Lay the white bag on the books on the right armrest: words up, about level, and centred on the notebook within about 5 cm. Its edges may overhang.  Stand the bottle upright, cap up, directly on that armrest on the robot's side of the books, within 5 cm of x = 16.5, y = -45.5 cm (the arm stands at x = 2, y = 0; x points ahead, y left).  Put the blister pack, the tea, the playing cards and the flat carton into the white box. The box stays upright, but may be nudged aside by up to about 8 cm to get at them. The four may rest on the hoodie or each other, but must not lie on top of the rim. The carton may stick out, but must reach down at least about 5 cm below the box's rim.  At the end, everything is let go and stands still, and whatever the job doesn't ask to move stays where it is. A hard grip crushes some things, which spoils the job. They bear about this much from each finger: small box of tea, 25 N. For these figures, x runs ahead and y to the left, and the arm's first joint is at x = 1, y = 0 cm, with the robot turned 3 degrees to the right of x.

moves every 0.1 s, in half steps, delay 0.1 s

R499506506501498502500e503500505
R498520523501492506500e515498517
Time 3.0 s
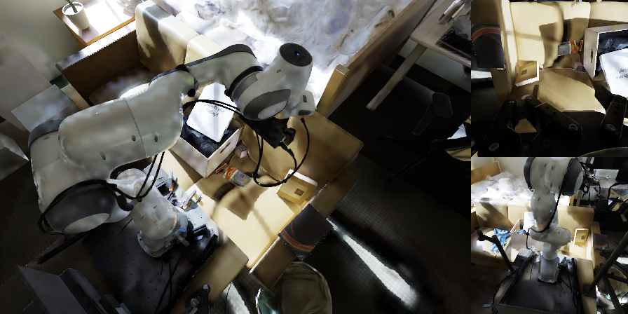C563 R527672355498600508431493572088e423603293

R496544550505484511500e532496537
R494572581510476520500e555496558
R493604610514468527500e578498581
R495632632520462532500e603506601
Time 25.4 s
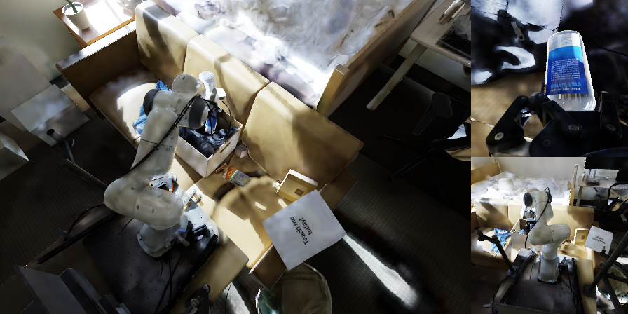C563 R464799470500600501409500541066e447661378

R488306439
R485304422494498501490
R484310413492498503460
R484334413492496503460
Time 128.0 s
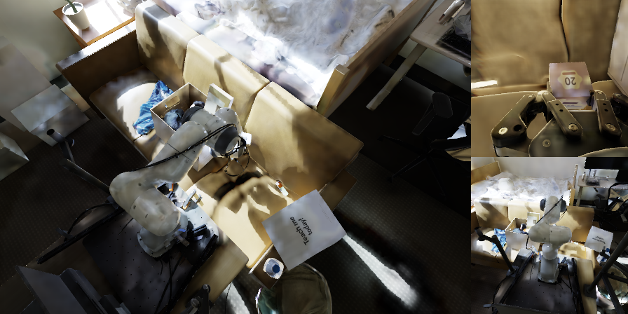C563 R503834433508598519437491577051e475676367

R499366456
R498326440
R496302425
R487290419
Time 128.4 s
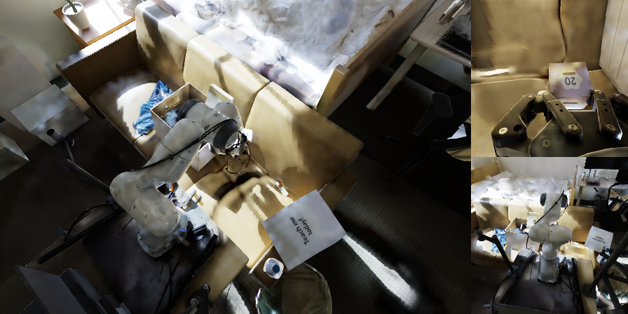C563 R505816430509597520436490576051e475661363

R478288415
R453294432494498501500
R431300453494496499500
R397332498497494495500
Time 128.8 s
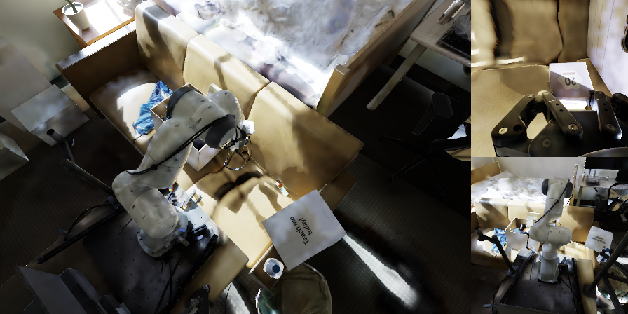C563 R503787425509597521436489576051e470637352

R372362532499492491500
R354404565501494490500
R346434589501496490500
R351454602502498487500
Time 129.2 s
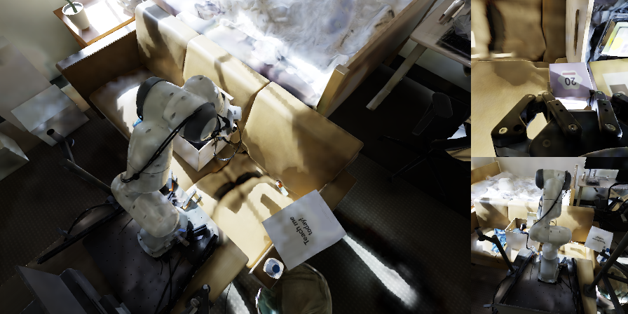C563 R482769434511596524430491570051e456624348

R363462609503498486500
R372464617505498485500
R379462624507500484500
R387484625506500487500
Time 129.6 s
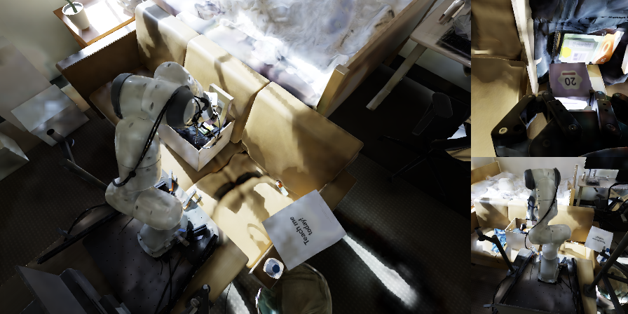C563 R458763450515595527425493566051e442623354

R393508623506500487500
R416558604504502491500
R439600587503504493500
R463628570501506494500
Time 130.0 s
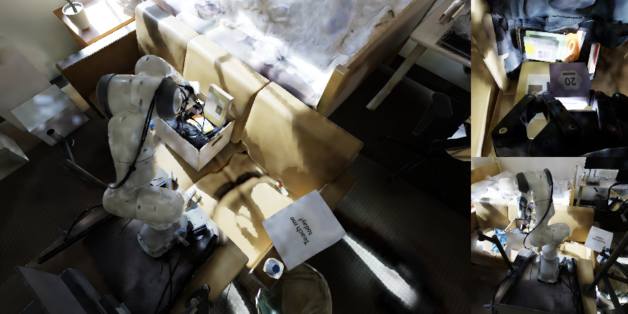C563 R441765463518594529423495564051e433628361

R477640561502506496500
R484626554503506498500e483610579
R486610549506506499500e486598565
R491582543506506499500
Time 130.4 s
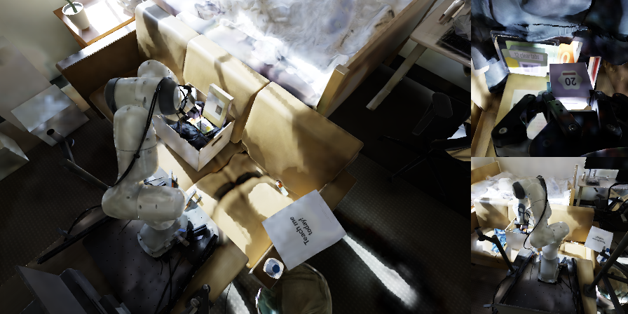C563 R437783467520594527423498564051e430639371

R494560536506504499500
R496544531506504499500
R495536526506504499500
R496526524504504500500
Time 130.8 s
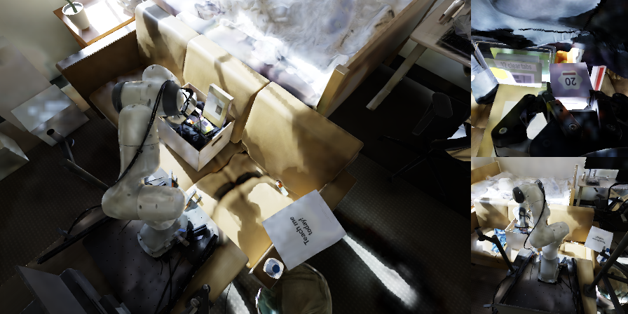C563 R436790469520594528423497564051e429646375

R498520520504504500500
R500512519506506501500
R499508517506506501500
R498508515504504500500
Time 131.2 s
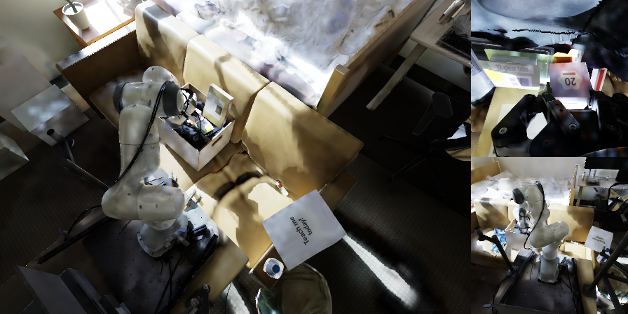C563 R436792470520594528423497564051e429648376

R500508514504504500500
R498508513
R499506510
R499504506
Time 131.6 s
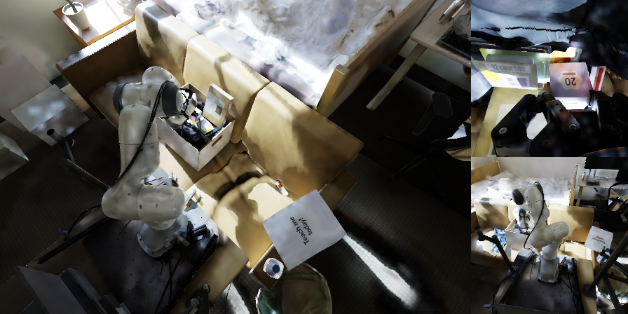C563 R436792471521593529424496565051e428649377

hold
hold
hold
hold
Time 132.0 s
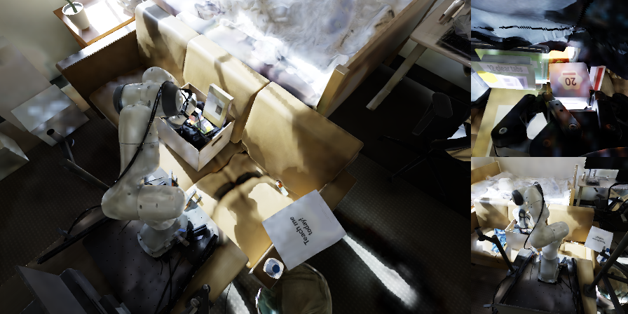C563 R436793472521593530425496566051e428650377

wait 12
R501498497500500500521
R501498497500500500521
R501498497500500500519
R501498497500500500509
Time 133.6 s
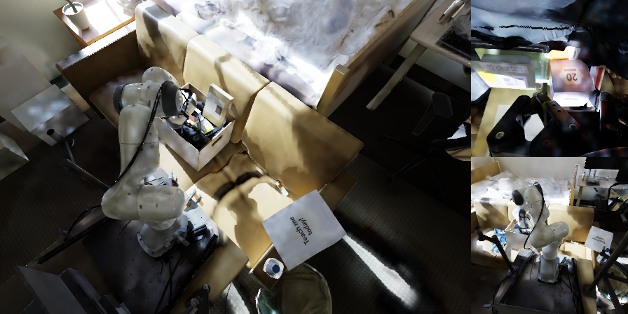C563 R436793472521593530425496565072e428650377

hold
hold
hold
hold
hold
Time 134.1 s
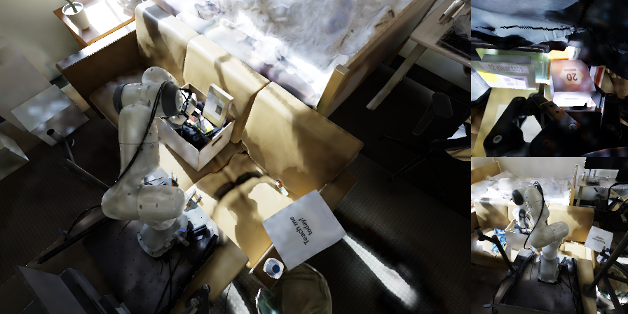C563 R436793472521593530424496565073e428649377

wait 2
R494480494
R490458487
R482420476
R478392464
R479360452
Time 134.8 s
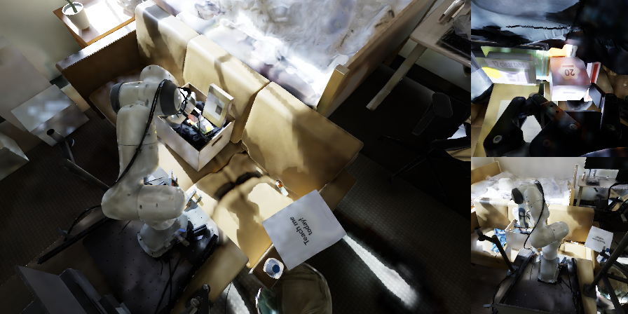C563 R435787471520593531424495565073e427645374

R485342441
R495332435494502499500
R506328430493500500500
R511348434493500500500
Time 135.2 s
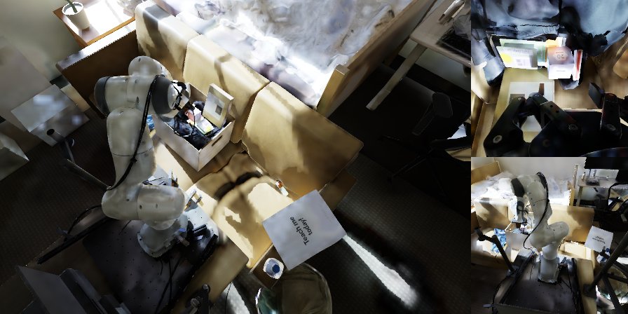C563 R432766467521592533425494566073e428629363

R513370438493498500500
R508406448493498500500
R505434459493498500500
R502464473493498500500
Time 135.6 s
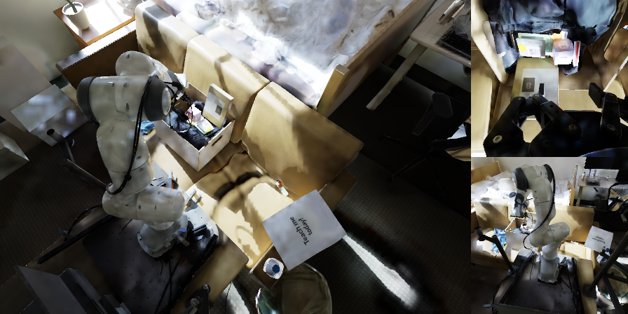C563 R434746460521592532425494566073e429617349

R499486484494498501500
R500498493494498501500
R501502497494498501500
R500500500494498501500
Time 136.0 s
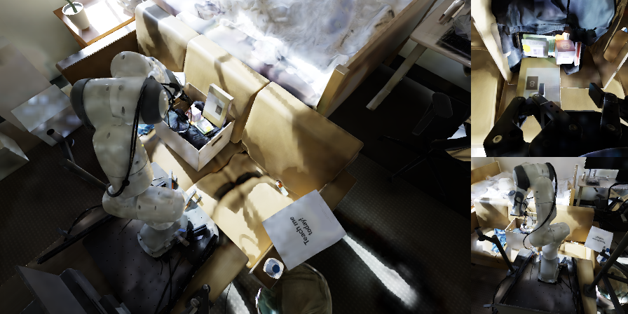C563 R434743457522592532425495566073e429614345

hold
hold
R501498506
R503496508
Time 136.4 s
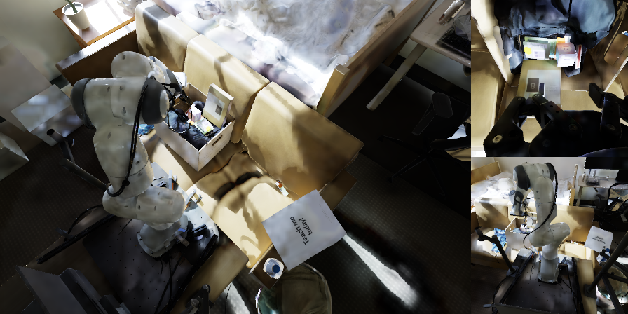C563 R434743456521593529425496566073e429614345

R501498506
R500500504
R499502503
R499504503
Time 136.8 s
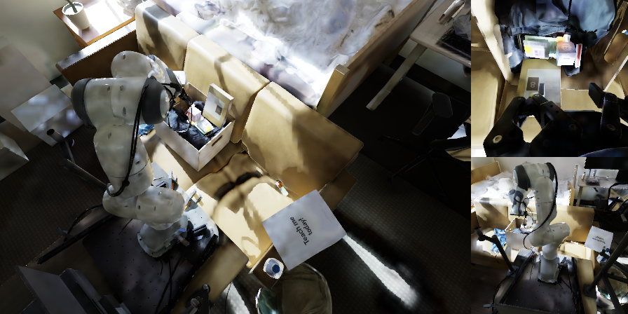C563 R434742457521593529425496566073e429614345

R499504503
R499504503
R499504503
R499504503
R499504503
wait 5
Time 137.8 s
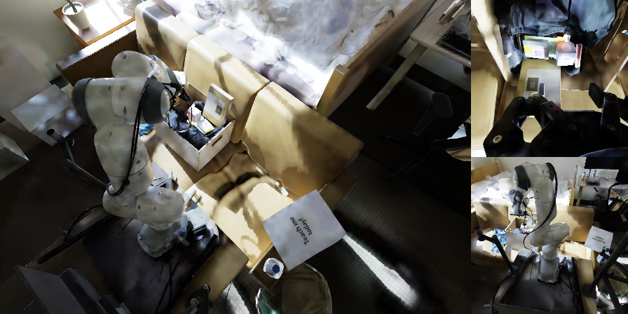C563 R434743457521593529425496566073e429614346

hold
hold
hold
hold
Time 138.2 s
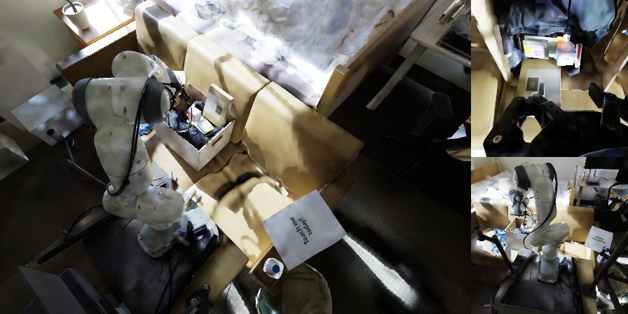C563 R434743457521593529425496566073e429614346

hold
hold
hold
hold
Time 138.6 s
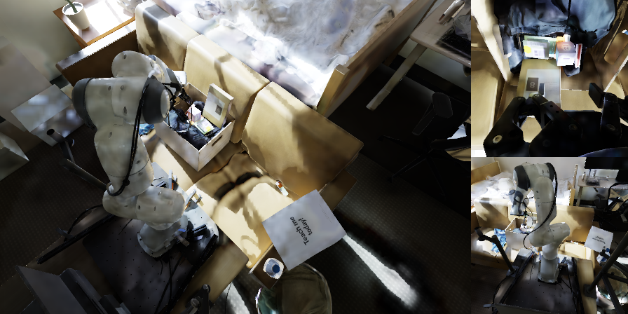C563 R434743457521593529425496566073e429614346

hold
hold
hold
hold
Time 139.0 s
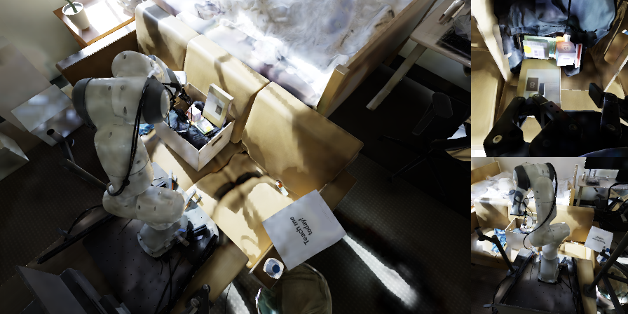C563 R434743457521593529425496566073e429614346

done
